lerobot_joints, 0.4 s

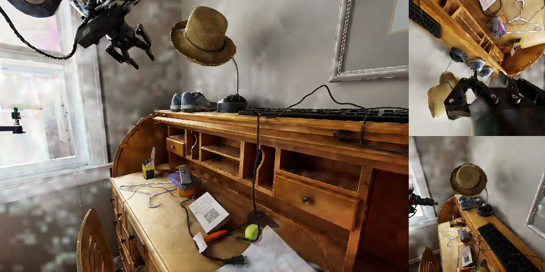R joints 19 -28 -28 -126 9 153 -56, 593 -111 605, 81 9 -58, -38 83 -40, 60. Camera 239 -661 458, 77 61 -18, 62 -78 1
{"j1.pos": 18.5, "j2.pos": -27.7, "j3.pos": -27.9, "j4.pos": -125.5, "j5.pos": 9.4, "j6.pos": 152.7, "j7.pos": -55.6, "grip.pos": 72}

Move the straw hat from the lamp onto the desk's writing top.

{"j1.pos": 46.6, "j2.pos": -23.0, "j3.pos": -51.2, "j4.pos": -110.9, "j5.pos": 27.0, "j6.pos": 158.6, "j7.pos": -87.5, "grip.pos": 62}
